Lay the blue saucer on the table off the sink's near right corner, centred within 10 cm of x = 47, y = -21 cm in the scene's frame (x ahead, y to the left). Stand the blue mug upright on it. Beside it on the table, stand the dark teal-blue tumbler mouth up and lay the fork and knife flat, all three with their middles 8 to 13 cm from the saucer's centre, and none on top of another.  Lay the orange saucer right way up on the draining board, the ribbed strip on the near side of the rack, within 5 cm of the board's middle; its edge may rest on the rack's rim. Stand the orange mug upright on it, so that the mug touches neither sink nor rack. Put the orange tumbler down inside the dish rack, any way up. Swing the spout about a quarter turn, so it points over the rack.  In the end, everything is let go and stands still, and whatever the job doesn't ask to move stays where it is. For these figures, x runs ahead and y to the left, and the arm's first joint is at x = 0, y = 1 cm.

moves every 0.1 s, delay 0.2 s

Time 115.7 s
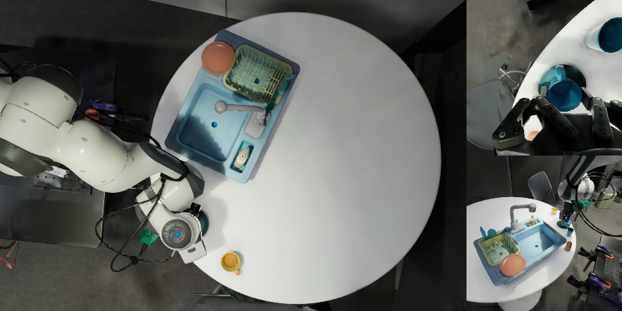C585 R467872228500600500538500592059e407725286

R499500502
R499499502
R499498502
R499498502
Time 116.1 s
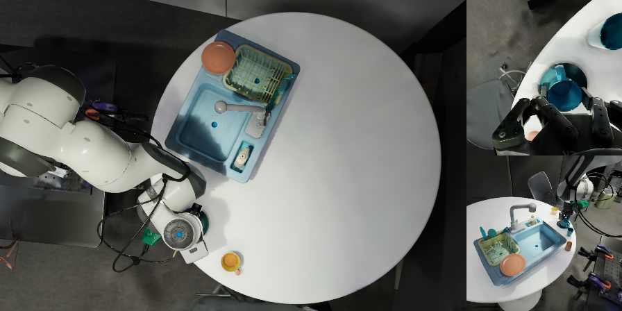C585 R467873228499600500538501592059e408725286

R499498501
R499498501
R499498501
R499498500
R499498500
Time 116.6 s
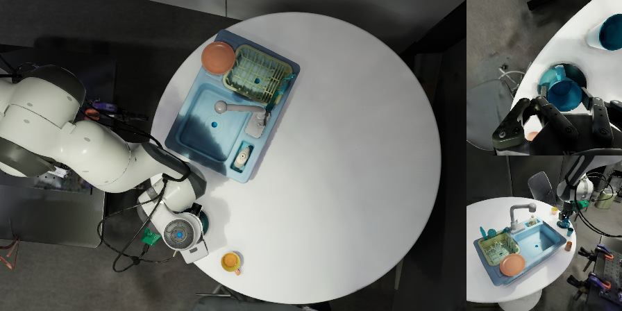C585 R467872229499600500538500592059e408725286

R499498500
R499498500
R499498500
R499498500
R499498500
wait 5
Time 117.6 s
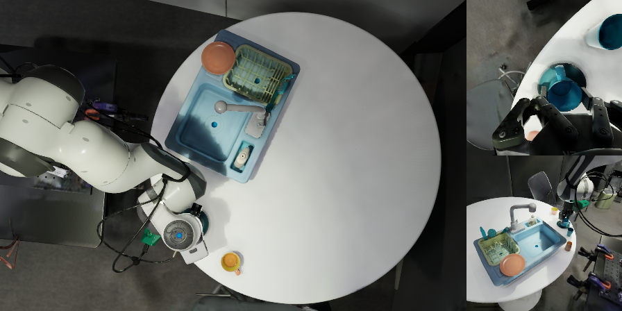C585 R467872228500600500538500592059e408725286

R499501501500500500525
R499501501500500500525
R499501501500500500525
R499501501500500500519
R499500501500500500511
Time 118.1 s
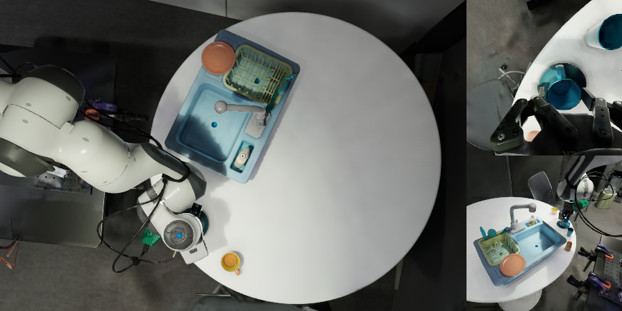C585 R467872228499600500538500592073e408725286

hold
hold
hold
hold
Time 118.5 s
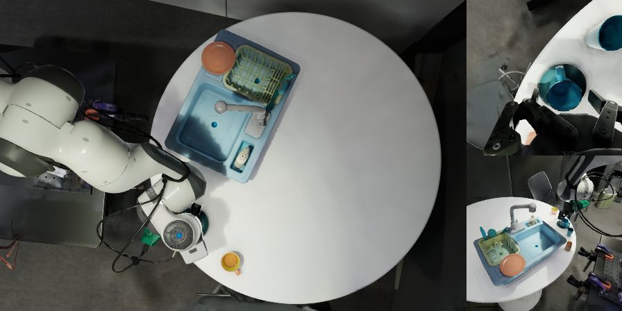C585 R467872229500600501539500592084e407724287

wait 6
R500493500
R500484500
R500473500
R499464500500501500500
R502462495500504501500
R506462491500507501500
R514468482499510502500
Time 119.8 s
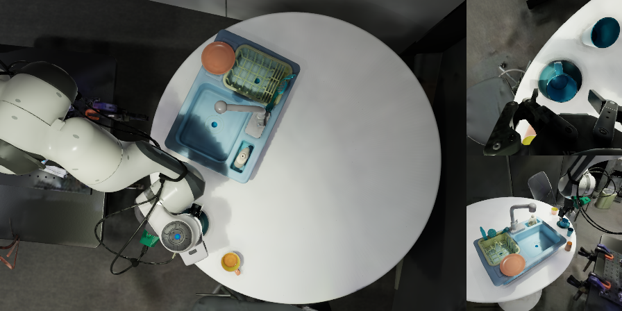C585 R468864228501600501538499592084e404722287

R523473474499511502500
R525480471498510503500
R529487466498510503500
R532494461498510504500
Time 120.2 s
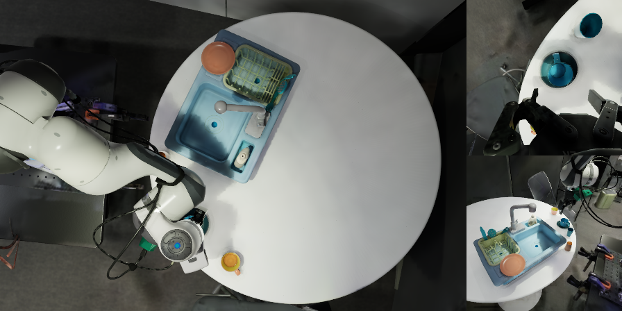C585 R472854225503600502546496589084e401719287

R536499456497510504500
R530504461497509504500
R532509461498509504500
R533512463499510504500
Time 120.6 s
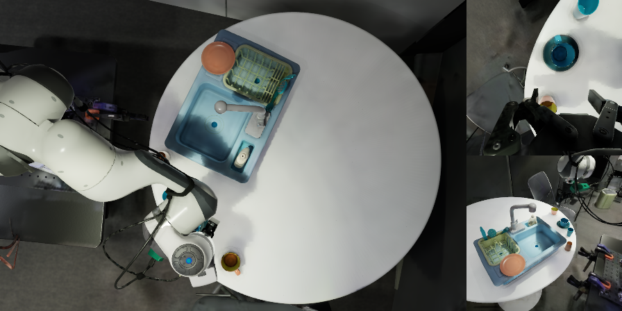C585 R480849216503600501553497585084e404722285

R534512463499510503500
R529512469499508503500
R526516474499508503500
R523518479500507503500
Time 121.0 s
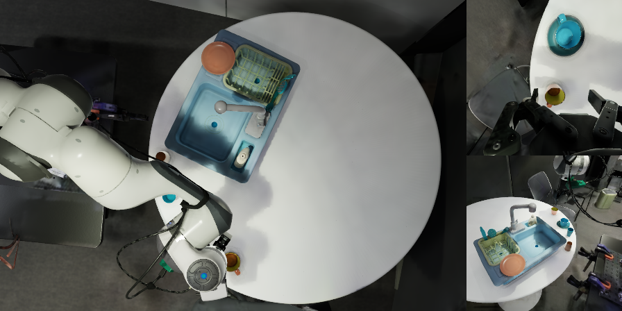C585 R487849208502600501559498581084e410728283

R522519481500507502500
R520519483500506502500
R516517485500505502500
R513517489500505502500
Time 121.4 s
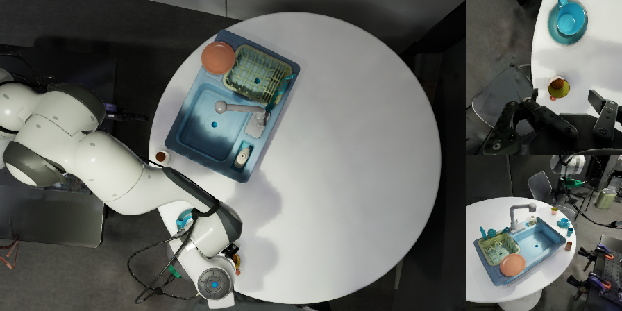C585 R491851204502600500563499578084e415733281

R512518491500505502500
R511519493500505502500
R510519493500505502500
R509518493500505502500
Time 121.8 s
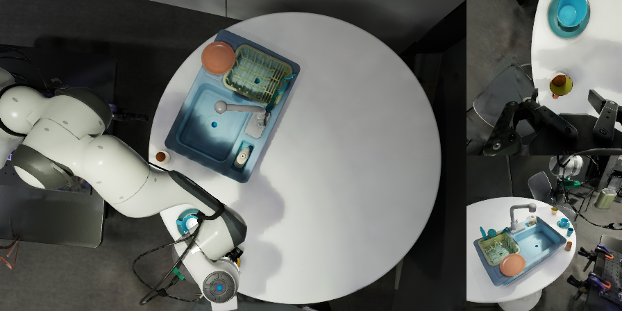C585 R493854202501600500565499576084e417737280

R508515493500504501500
R508513494501503501500
R508511495501503501500
R507510495
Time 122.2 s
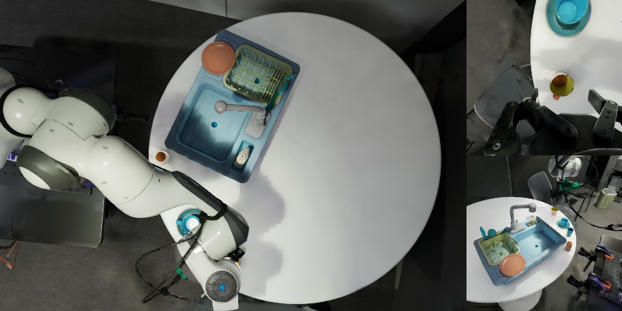C585 R493856201501600500566500575084e418738279

R507510495
R506510496
R506509496
R504507496
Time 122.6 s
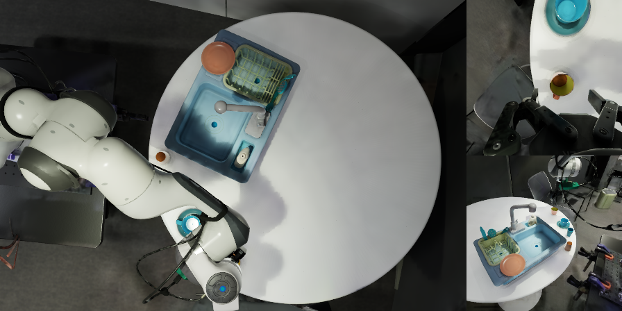C585 R494857201501600501567499574084e419739278

R503503498
hold
R500498500
R499497501
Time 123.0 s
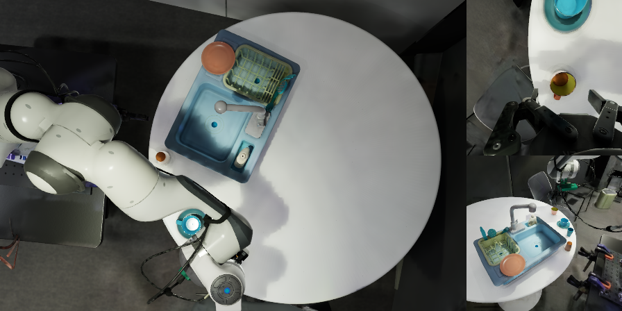C585 R495859200500600501568500573084e420742277

R498498501
R497498501
R497499501
R497499501
R497499501
R497499501
R497499501
R497499501
R497499501
R497499501
R498498501
R498498501
R499498501
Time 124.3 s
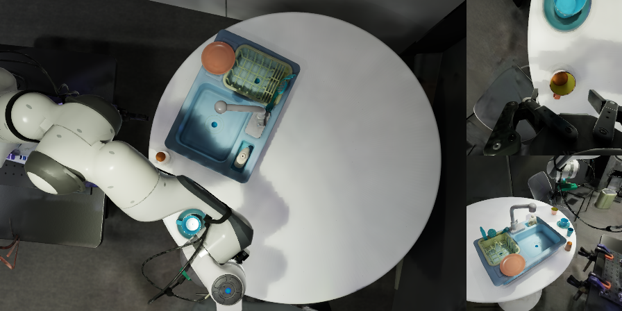C585 R495859200500600501568500573084e420742277

hold
hold
hold
hold
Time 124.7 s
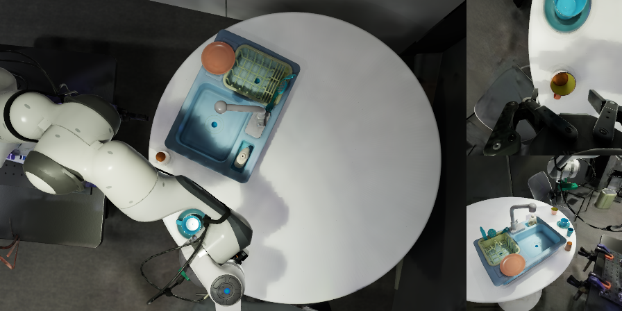C585 R495858200500600501568500573084e420741277

hold
R502506501499503500500
R504512502499507500500
R505519502499511500500
R508525501499514499500
R509530499499513499500
R509531497499510499500
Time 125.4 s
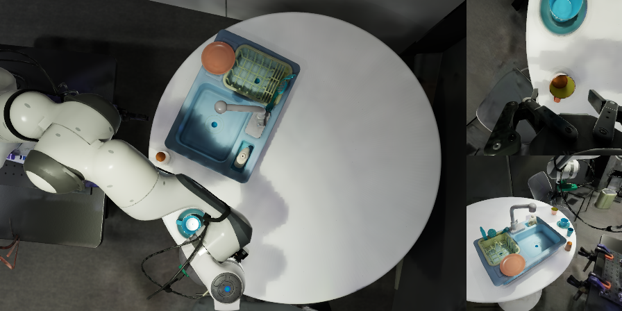C585 R494860202498600501573500568084e420742278

R509529496498507498500
R511524495498506498500
R511518494499504498500
R511515494499503498500
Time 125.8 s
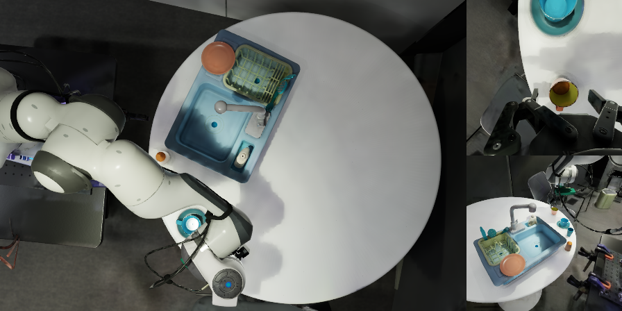C585 R494867203498600501578501563084e422745278

R512515494499503498500
R512516493499503497500
R513517493499502497500
R512517493499502497500
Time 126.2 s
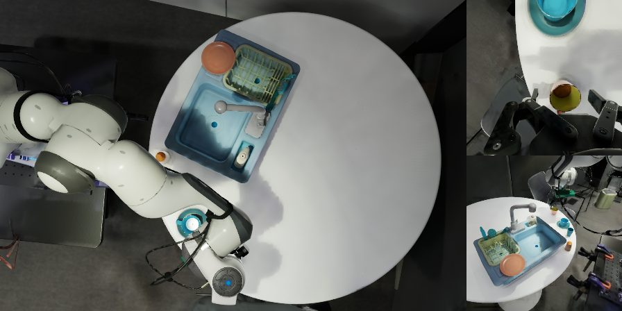C585 R494869203497600501578501562084e423746278

R512514493499502498500
R512512493499502498500
R512509492499502497500
R513508492499502497500
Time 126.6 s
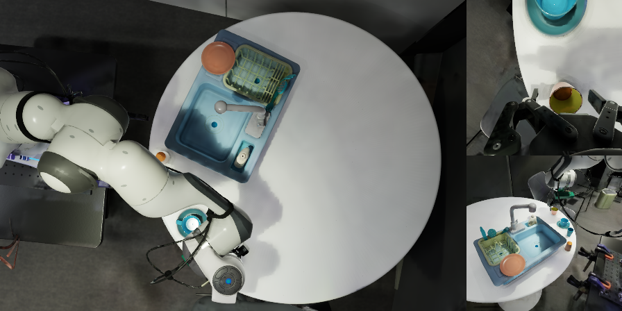C585 R493872203497600501578501562084e423747278

R512508493499502497500
R512508493499502498500
R510508493
R507506494
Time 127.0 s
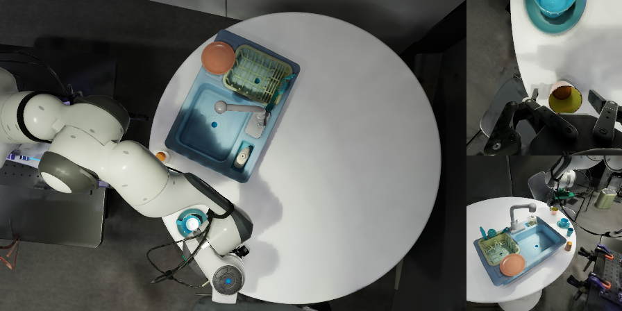C585 R495872203499600501579501561084e424748278

R504504495
R502501497
hold
R500497501
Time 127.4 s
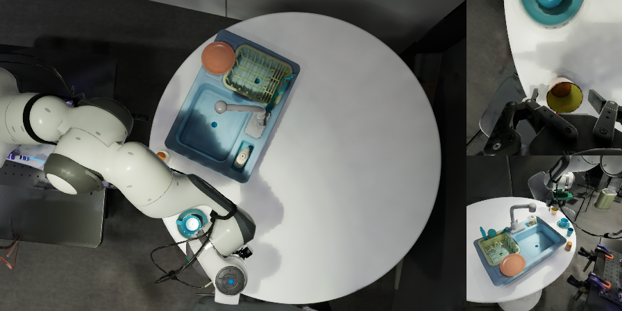C585 R497874201499600500580501561084e425751277

R499498502
R498498502
R498498503
R498498503
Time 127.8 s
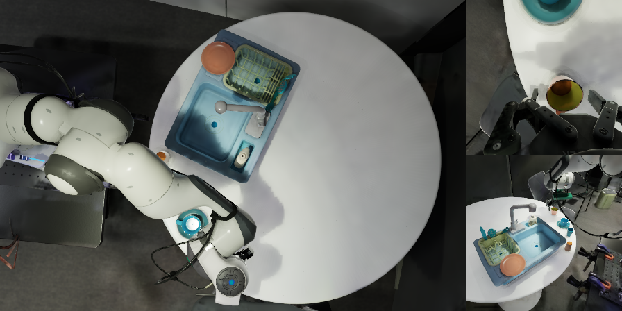C585 R497874201500600500580501560084e425751277

R498498503
R498498503
R498498503
R498498503
R498498503
R498498503
R498499503
R497499502
R497500502
R497500502
R498500501
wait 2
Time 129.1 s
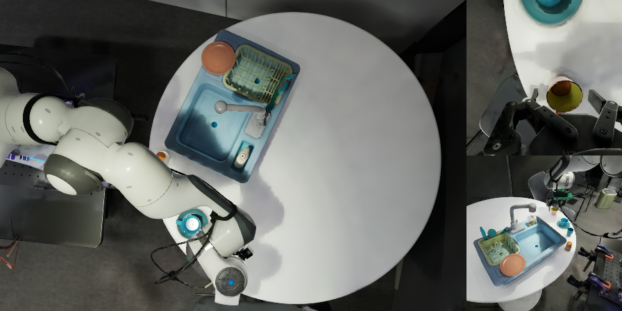C585 R497874201499600500580500560084e425751277

hold
hold
R500500499500499500460
R500500499500499500460
R500500499500499500460
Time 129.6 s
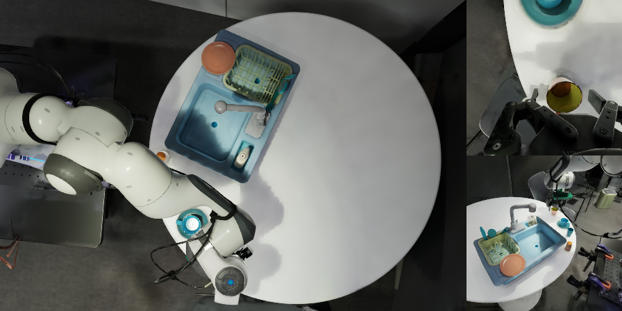C585 R497874202499600500580500560082e425750277

R500500499500499500460
R500500499500499500460
R500500499500499500460
R500501499500499500460
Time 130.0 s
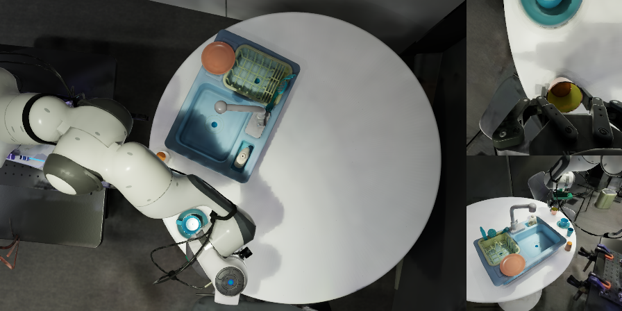C585 R497874202499600500580500560058e425750277

R500501499500499500460
hold
hold
hold
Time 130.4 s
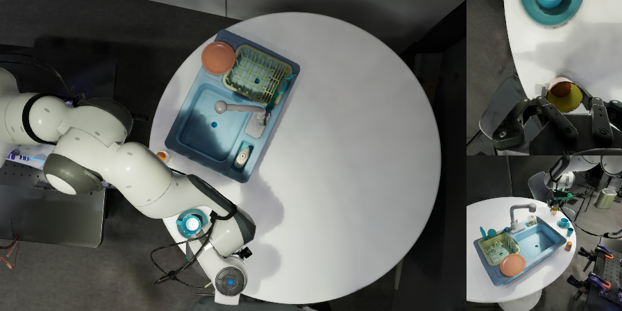C585 R497874202499600500579500561058e425750277

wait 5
R500493499
R500485499
R499476501
R497469503
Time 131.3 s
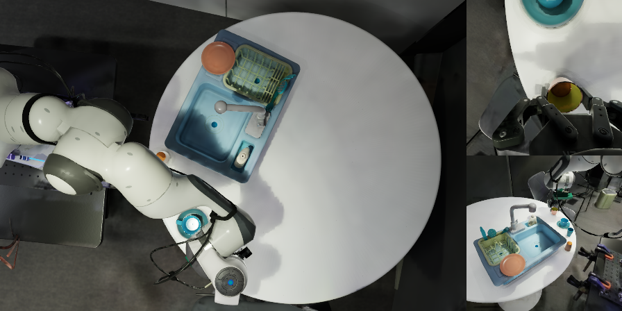C585 R497873201500600500579500561058e424750277

R489467510
R481467518500500501490
R473470529
R469473538500499501490
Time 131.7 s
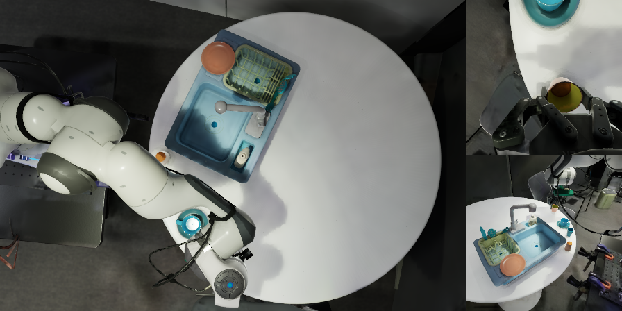C585 R496866202501600500579499561058e422745279

R469476539
R468477540499499500490
R467478539
R467479540498499499490
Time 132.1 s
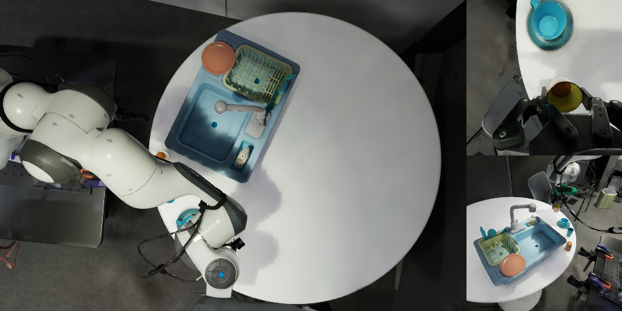C585 R489860212499600502578500563058e417736284

R474483530
R476483532
R476483533498502499490
R474482538498502499490
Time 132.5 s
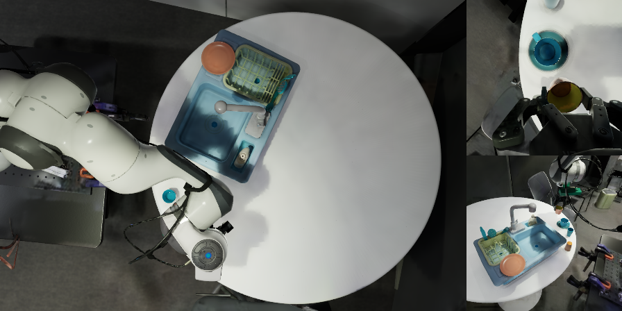C585 R482856223499600502575500566058e410727290

R480484530498503498490
R481484533498503498490
R480483534498503498490
R479482538498503498490
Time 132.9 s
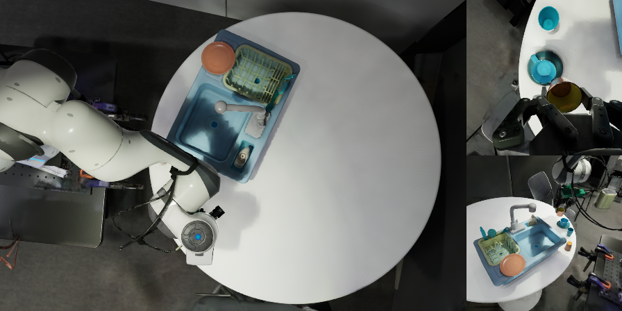C585 R477853233498600502574500567058e402720294

R484485531499503498490
R485485534499503497490
R485485535499503497490
R484484539499503497490
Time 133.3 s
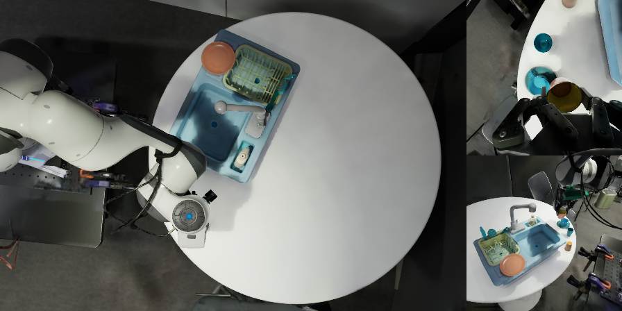C585 R472850243497600501574501568058e394715296

R488486532500503497490
R489486535500503497490
R490486536500503497490
R490486541500503497490
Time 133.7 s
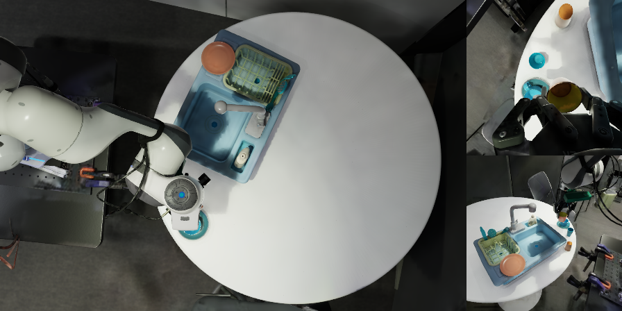C585 R468847254497600500573502569058e385710295

R493488533500504496490
R494488535501504496490
R494488538501504497490
R495488544501503497490
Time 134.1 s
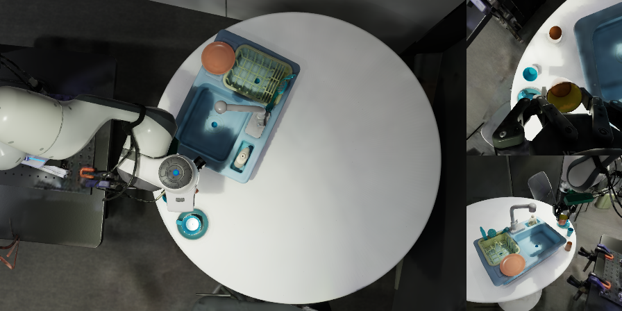C585 R465844264497600499572503570058e377707293

R497490536501503497490
R497490538501503498490
R498490539501504498490
R498490545501504499490
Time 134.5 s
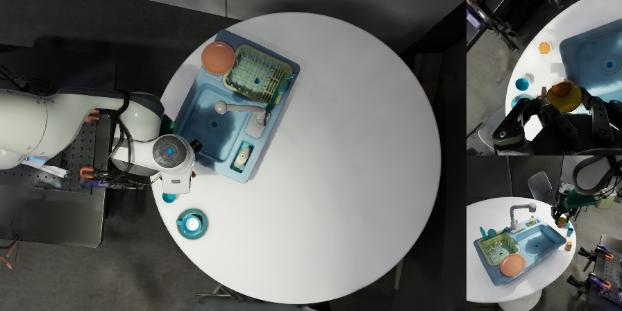C585 R464842276499600499571501570058e371706291

R499491536501504499490
R499492537500503500490
R500492537500503500490
R501491543500503500490
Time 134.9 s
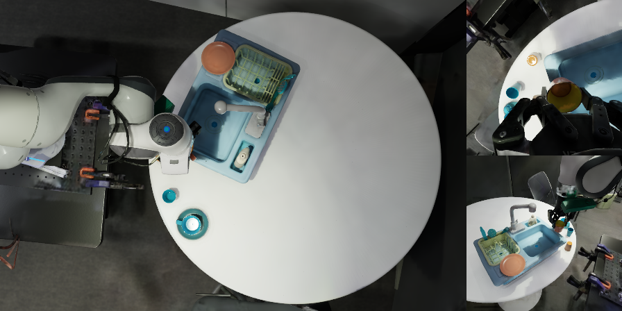C585 R464840287500600500571500571058e368705290

R501492534500503500490
R503493535500503500490
R505492536500504501490
R508491542500504501490
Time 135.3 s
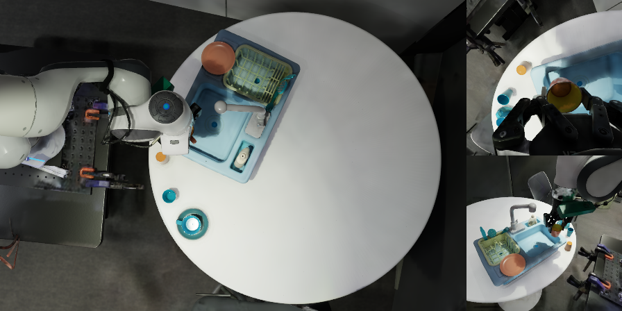C585 R464839299500600500570500572058e368705291

R508492534500504501490
R512493536501504501490
R515495538501504501490
R518496543500504501490
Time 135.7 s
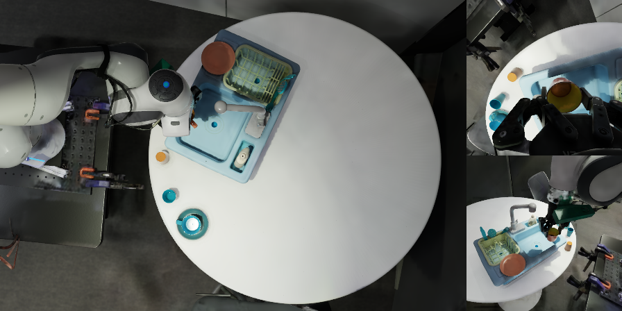C585 R465837310501600500569499573058e368705293

R516498535499504502490
R519500536499504502490
R522501537499504502490
R526501542500504502490
